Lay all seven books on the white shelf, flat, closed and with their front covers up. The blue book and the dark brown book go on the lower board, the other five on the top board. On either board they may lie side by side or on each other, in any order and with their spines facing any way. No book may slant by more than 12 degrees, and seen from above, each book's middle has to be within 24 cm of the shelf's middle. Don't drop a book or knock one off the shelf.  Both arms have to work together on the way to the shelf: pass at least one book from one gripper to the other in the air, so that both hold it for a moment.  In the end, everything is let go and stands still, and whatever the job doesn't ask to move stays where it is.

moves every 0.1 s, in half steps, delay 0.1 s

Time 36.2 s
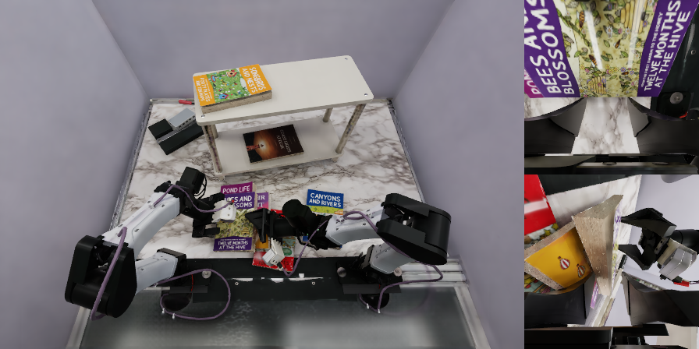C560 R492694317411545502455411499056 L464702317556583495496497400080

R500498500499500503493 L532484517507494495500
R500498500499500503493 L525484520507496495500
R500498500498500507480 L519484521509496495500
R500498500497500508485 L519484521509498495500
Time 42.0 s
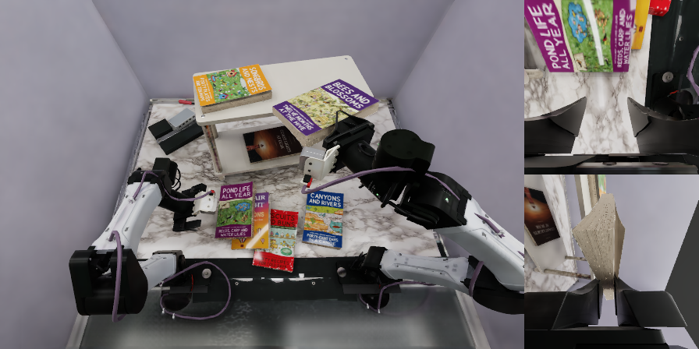C560 R542599347455517588492402515019 L452690319558581498498499400080

R536516626491530493490
R517522626492518497490
R502516628496510500490
R495506631501506504490
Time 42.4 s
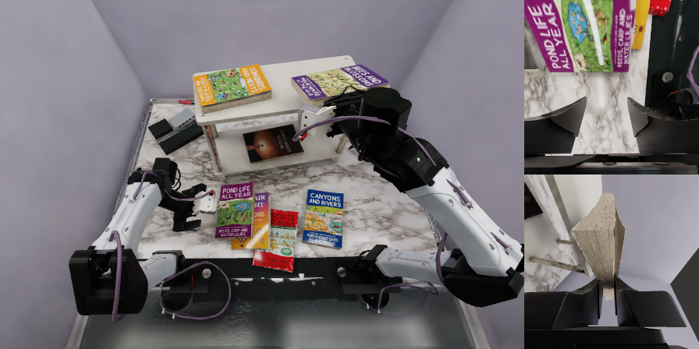C560 R549602369475524594492403523019 L452690319558581498498499400080

R495498631504506505490
R497500619506506504490
R499504610508506503490
R501524570508504503490
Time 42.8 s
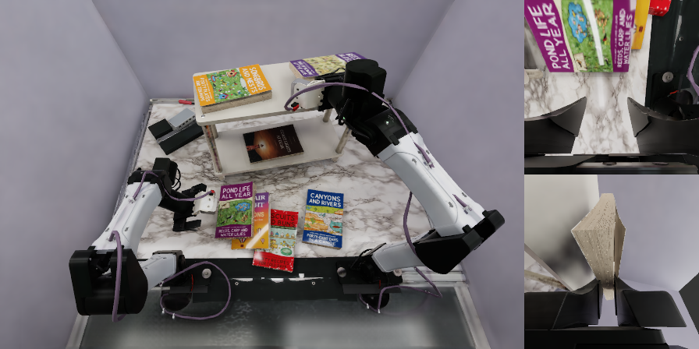C560 R549606390480526594493404525019 L452690319558581498498499400080

R501542536508502503490
R502542510506500504490
R504546499
R508522493496500501514
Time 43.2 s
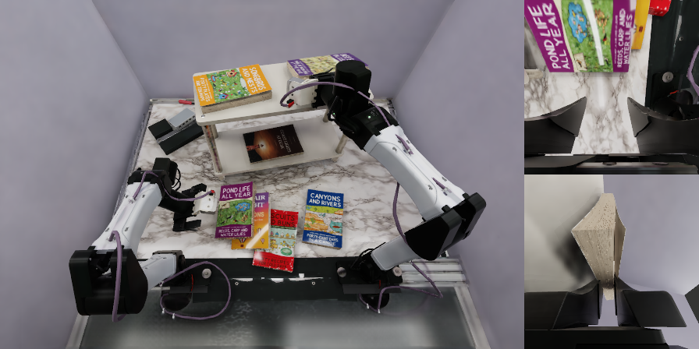C560 R548614398481525595494403524019 L452690319558581498498499400080

R511510489489500498505
R513508489479500495516
R513508489472502494507
R513524491465502492512
